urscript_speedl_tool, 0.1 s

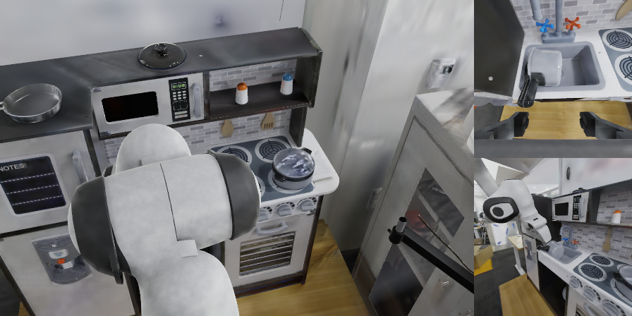R -169 885 738, -15 93 35, 97 6 25, 63. Camera 991, 1 69 72, 100 -2 0

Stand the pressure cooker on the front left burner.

speedl(in_tool([-0.007, -0.070, 0.021, 0.03, 0.01, -0.01]), a=5)
rq_move(44)
